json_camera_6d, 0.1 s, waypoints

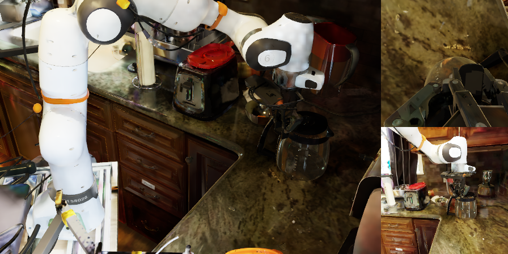R 261 13 1246, 0 81 58, -41 -53 74, 31. Camera 902, 0 -81 -58
{"arm": {"position": [0.261, 0.013, 1.246], "rotation": [-0.914, 0.236, -0.330, -0.406, -0.534, 0.742], "gripper": 0.031}}

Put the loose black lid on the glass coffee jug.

{"arm": {"position": [0.266, 0.014, 1.249], "rotation": [-0.917, 0.229, -0.326, -0.398, -0.534, 0.746], "gripper": 0.000}}
